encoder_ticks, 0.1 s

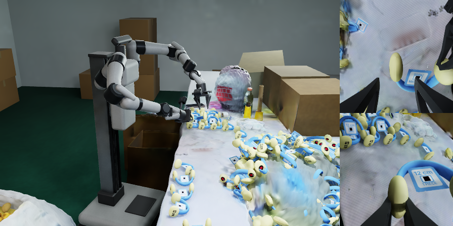R joints -47 54 -73 -115 26 3 -11, 414 26 173, 35 81 -47, 92 -22 31, 13. L joints -79 35 -70 -102 22 52 -49, 485 32 252, 21 -19 -96, -98 -4 -20, 43. Camera 881 -1586 820, -33 88 -34, 94 35 0
1515,2663,1222,735,2349,2081,1928,13,1153,2448,1250,884,2300,2642,1495,43

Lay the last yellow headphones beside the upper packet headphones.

1513,2667,1221,734,2350,2084,1929,7,1133,2465,1256,870,2312,2644,1482,44
